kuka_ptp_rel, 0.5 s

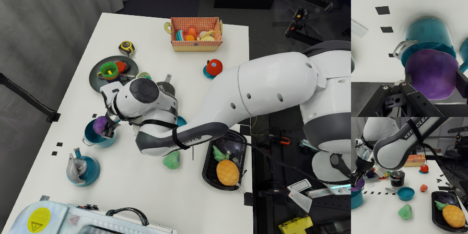R joints 1 52 -2 -79 0 165 -1, 866 -9 151, 55 -2 -83, -1 100 -3, 62. Camera 563 245 832, 7 -43 -90, -99 -16 0

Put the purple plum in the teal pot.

PTP_REL {A1 0.03, A2 1.42, A3 -0.01, A4 1.78, A5 0.22, A6 0.29, A7 0.35}
GRIP(39.8)
